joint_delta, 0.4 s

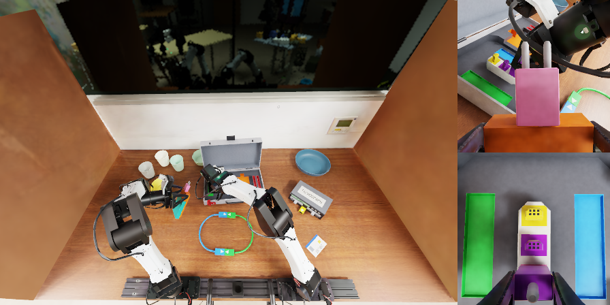R joints 44 131 107 -41 19 35, 425 90 68, 50 4 -87, 9 -100 0, 23. L joints 27 106 69 -65 71 82, 338 247 155, 37 -87 -32, -81 -47 36, 64. Camera -75 20 878, 68 2 -74, 1 -100 -2

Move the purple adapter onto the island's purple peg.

R500487519481505499477 L500500500500500500458
